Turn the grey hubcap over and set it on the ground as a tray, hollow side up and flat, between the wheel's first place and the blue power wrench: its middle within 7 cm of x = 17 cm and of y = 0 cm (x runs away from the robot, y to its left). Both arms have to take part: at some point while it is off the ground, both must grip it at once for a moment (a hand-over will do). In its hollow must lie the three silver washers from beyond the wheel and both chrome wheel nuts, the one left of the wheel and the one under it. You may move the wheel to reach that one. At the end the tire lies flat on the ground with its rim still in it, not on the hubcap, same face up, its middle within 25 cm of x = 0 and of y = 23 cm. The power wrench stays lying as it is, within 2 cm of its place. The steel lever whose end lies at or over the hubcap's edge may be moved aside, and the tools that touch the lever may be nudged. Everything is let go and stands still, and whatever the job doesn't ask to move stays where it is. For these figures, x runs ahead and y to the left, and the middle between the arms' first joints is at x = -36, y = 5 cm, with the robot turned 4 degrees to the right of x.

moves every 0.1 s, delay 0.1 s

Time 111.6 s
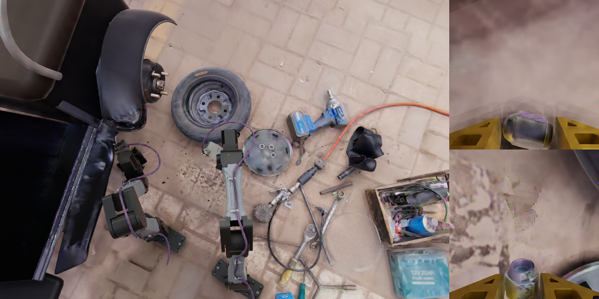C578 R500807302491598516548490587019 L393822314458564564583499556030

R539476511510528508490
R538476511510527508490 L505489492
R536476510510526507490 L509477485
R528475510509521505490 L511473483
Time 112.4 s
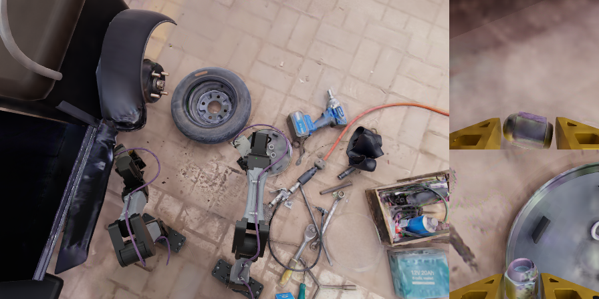C578 R522808303490596525584495555019 L397809305457560568583497555030

R528475509509519504490 L528500464490511499490
R528475510509519504490 L533502460489514499490
R521476510509515503490 L526505469490512499490
R525477510509516503490 L533508478488513499490
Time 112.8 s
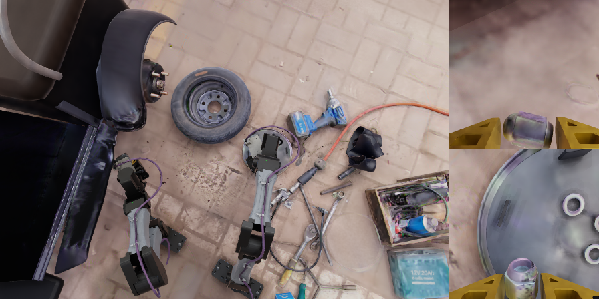C578 R529807303490596527591497542019 L402805297461560570587498550030

R528478511509518503490 L541510484486515499490
R527479510508517503490 L539507487487514499490
R526481510508517502490 L535498490489512501490
R523484511508515502490 L535494493490510501490
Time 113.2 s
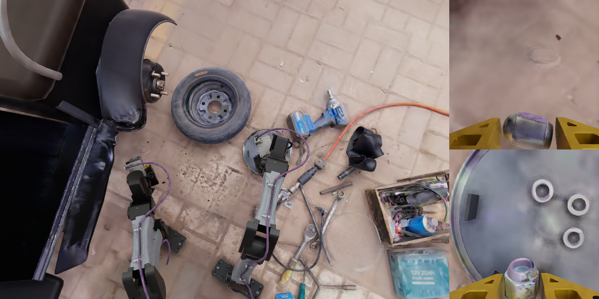C578 R536807303491595530596500529019 L415807293475568569594500534030

R522486513508514502490 L540487498491511502490
R518487512507511501490 L524484499495506502490
R518492511506511501490 L521485498495504503490
R517498511506510501490 L524487497493504503490
